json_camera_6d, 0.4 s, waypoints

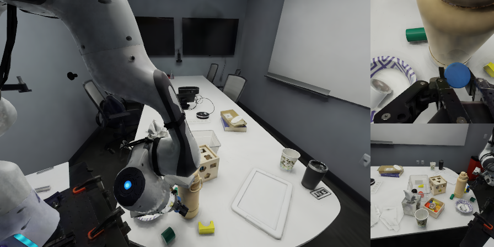R -31 306 569, 23 54 81, 83 32 -45, 29. Camera 657, 0 -89 -46
{"arm": {"position": [-0.031, 0.306, 0.569], "rotation": [0.504, -0.780, 0.370, 0.831, 0.322, -0.454], "gripper": 0.029}}

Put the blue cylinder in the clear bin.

{"arm": {"position": [-0.030, 0.166, 0.497], "rotation": [0.507, -0.776, 0.376, 0.831, 0.325, -0.451], "gripper": 0.000}}
